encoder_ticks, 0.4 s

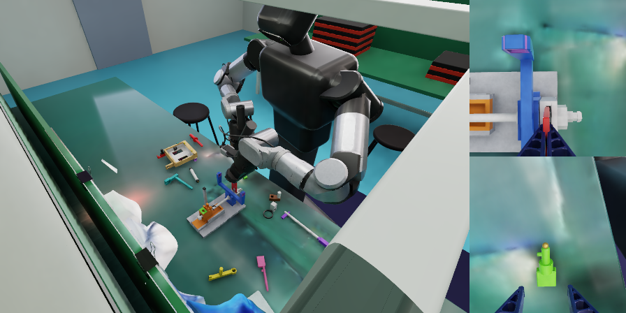R joints -21 -50 55 -136 -36 83 81, 164 -110 53, 2 14 -99, -99 14 0, 37. L joints -56 49 -65 -122 57 66 84, 283 8 125, 9 -42 -90, -98 -20 0, 4. Camera 644 618 871, -39 -65 -65, -86 51 0
1813,1474,2677,501,1640,2990,2971,37,1406,2604,1307,659,2700,2798,3006,4

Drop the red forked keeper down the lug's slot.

1813,1474,2677,501,1640,2990,2971,36,1413,2602,1303,667,2694,2789,3009,0
